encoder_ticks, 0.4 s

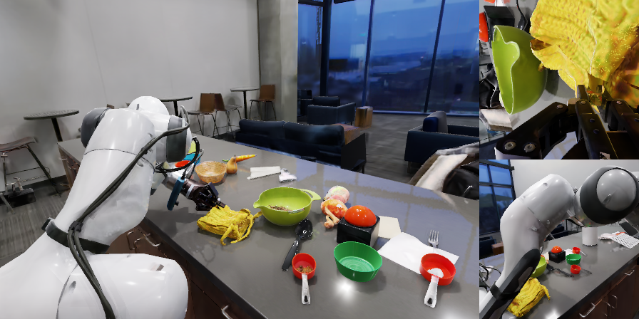R joints 43 49 15 -81 -61 87 49, 527 367 46, 42 -76 -49, -24 43 -87, 16. Camera -34 -334 537, 66 68 -32, 71 -71 -6
2540,2602,2214,1123,1350,3033,2609,16

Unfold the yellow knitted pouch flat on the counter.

2537,2598,2221,1125,1355,3029,2606,0
